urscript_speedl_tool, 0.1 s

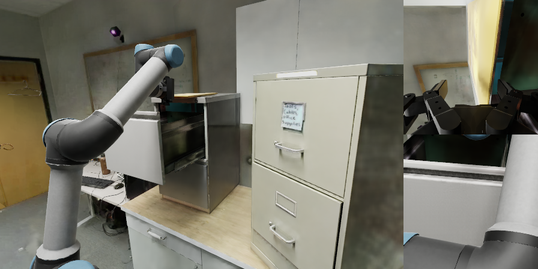R -161 26 1094, 28 12 95, -6 99 -11, 75. Camera 739, -1 23 97, 100 4 0

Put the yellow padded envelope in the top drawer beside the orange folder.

speedl(in_tool([0.005, 0.005, 0.038, 0.03, -0.18, -0.02]), a=5)
rq_move(42)
